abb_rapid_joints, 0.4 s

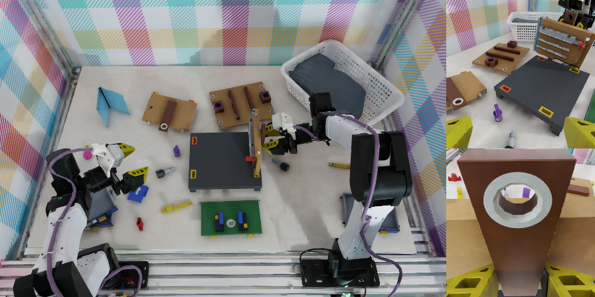R joints 5 107 66 -30 -69 -78, 349 -119 131, 3 94 -35, 99 1 12, 30. L joints 17 55 23 -1 68 31, 259 224 188, 58 -78 -21, -80 -60 1, 69. Camera -159 -6 967, 50 1 -87, -1 -100 -1
T_ROB_R: MoveAbsJ [4.9,107.4,65.6,-30.1,-69.0,-77.6], vmax, fine, tool0;
T_ROB_R: g_MoveTo 30.0;
T_ROB_L: MoveAbsJ [17.4,54.6,22.9,-1.3,67.6,31.0], vmax, fine, tool0;
T_ROB_L: g_MoveTo 69.5;

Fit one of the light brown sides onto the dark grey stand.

T_ROB_R: MoveAbsJ [5.2,108.1,64.7,-28.0,-68.8,-76.9], vmax, fine, tool0;
T_ROB_R: g_MoveTo 0.0;
